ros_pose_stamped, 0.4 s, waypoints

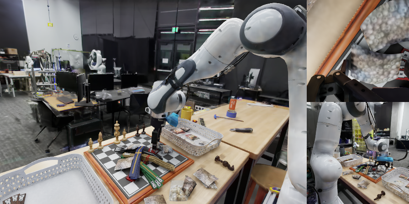R 551 -12 28, -2 2 -100, -57 82 3, 84. Camera 58 498 443, 70 -67 -24, -68 -73 6
pose: {position: {x: 0.5505, y: -0.0124, z: 0.0275}, orientation: {x: 0.299, y: -0.954, z: -0.013, w: 0.006}}
gripper: {position: 0.0836}

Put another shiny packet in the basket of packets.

pose: {position: {x: 0.5503, y: -0.0139, z: 0.0230}, orientation: {x: 0.300, y: -0.954, z: -0.005, w: 0.003}}
gripper: {position: 0.0434}
